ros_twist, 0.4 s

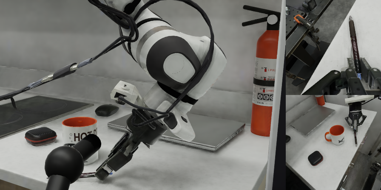R 434 -12 22, -36 56 -74, 87 49 -5, 13. Camera -117 -449 350, 83 51 -23, 52 -85 0

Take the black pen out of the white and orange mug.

twist: {linear: {x: 0.001, y: 0.000, z: -0.017}, angular: {x: -0.01, y: 0.01, z: -0.01}}
gripper: {position: 0.000}
